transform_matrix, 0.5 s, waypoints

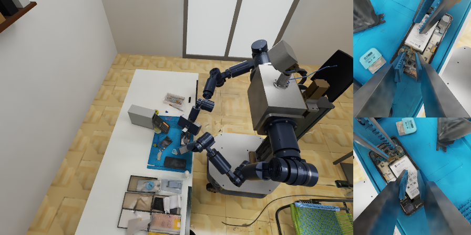R 456 33 24, 27 43 -86, 85 -53 0, 17. L 442 102 24, 26 -43 -86, -86 -51 0, 17. Camera 420 710 1197, 7 -59 -80, -99 -12 -1
right matrix: 0.456 0.847 0.272 0.456 0.733 -0.531 0.426 0.033 0.505 0.005 -0.863 0.024; gripper: 0.017
left matrix: 0.436 -0.863 0.257 0.442 -0.746 -0.506 -0.433 0.102 0.504 -0.003 -0.864 0.024; gripper: 0.017

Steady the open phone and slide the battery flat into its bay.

right matrix: 0.454 0.850 0.266 0.454 0.737 -0.526 0.424 0.034 0.501 0.003 -0.866 0.030
left matrix: 0.440 -0.863 0.250 0.442 -0.747 -0.506 -0.432 0.102 0.499 0.003 -0.867 0.026
